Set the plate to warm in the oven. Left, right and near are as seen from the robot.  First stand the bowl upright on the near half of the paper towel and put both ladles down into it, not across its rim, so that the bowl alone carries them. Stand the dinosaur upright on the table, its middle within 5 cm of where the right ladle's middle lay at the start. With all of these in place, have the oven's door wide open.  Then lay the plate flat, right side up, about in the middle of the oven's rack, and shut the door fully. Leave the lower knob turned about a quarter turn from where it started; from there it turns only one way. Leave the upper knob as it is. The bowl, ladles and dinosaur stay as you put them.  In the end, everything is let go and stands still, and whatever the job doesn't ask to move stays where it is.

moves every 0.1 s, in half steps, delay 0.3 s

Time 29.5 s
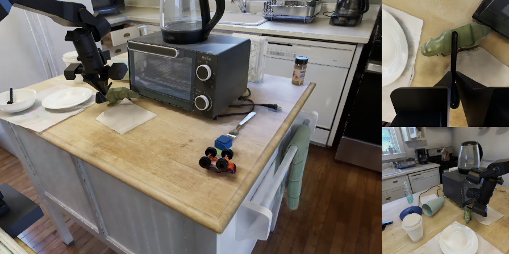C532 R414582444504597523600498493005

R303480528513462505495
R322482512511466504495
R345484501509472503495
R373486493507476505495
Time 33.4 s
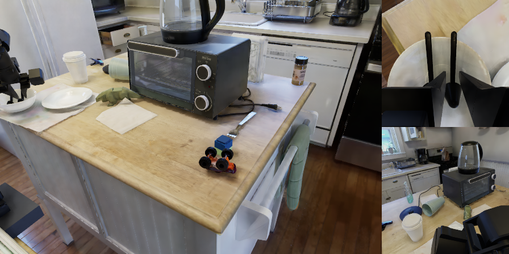C532 R344592453484592535591500541020

R500488500
R500480500
R500476500
R500472500502500501540
R500472500500500500540
R500472500500500500527
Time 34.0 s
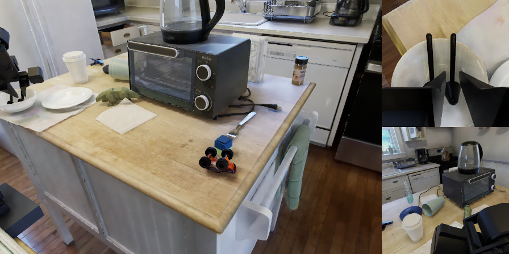C532 R344589453485592535591500541020

R500472500500500500506
R500476500
R500472500
R500476500
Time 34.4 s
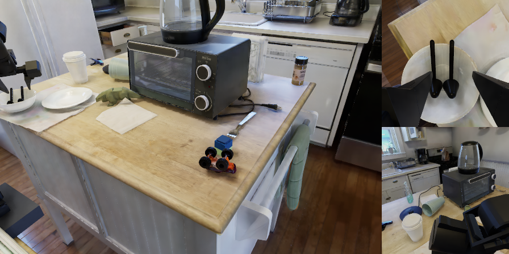C532 R344583453485592535591500541063

R500482500
R500490500
R500496500
hold
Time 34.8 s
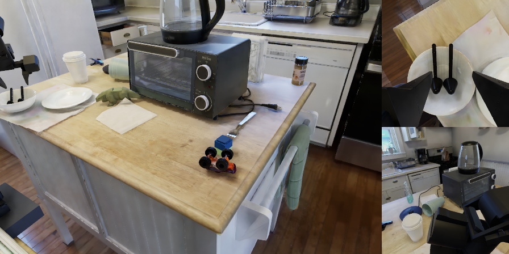C532 R344579453485592535591500541063

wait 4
R504500501500504500500
R520500505499514502500
R542502513499526502500
R564502518497540503500
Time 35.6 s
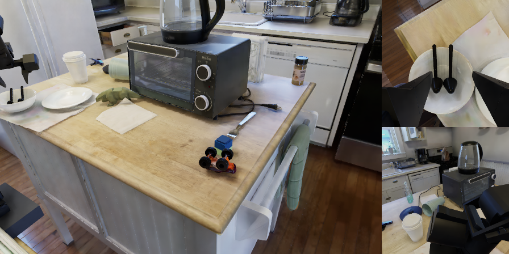C532 R344579453485592535591500540063

R582504520496552505500
R597504519496560505500
R609506517496568505500
R619504512499574504500
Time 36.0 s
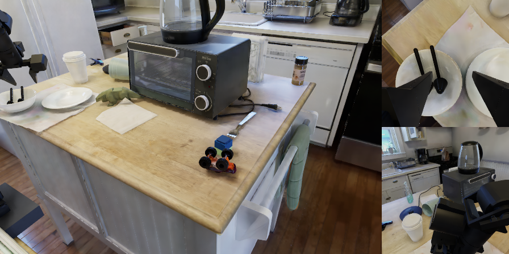C532 R355579456492593537599502515063

R626502508501578504500
R631504502502580505500
R631502495504582506500
R627502489507580505500
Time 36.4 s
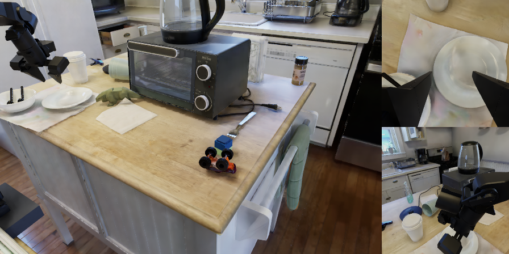C532 R376580459507593536596504472063

R620500483508576503500
R612500478508570501500
R602498476508564501500
R586498477508554501500
